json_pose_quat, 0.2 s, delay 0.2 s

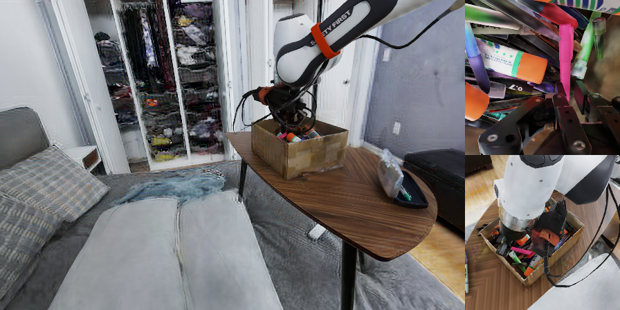R 718 60 67, 26 -17 -95, 86 48 15, 18. Camera 47 463 315, 88 -26 -40, -31 -95 -4
{"arm": {"position": [0.718, 0.060, 0.067], "rotation": [0.155, 0.508, 0.847, -0.007], "gripper": 0.018}}

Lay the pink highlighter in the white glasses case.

{"arm": {"position": [0.716, 0.058, 0.066], "rotation": [0.163, 0.508, 0.846, -0.006], "gripper": 0.000}}
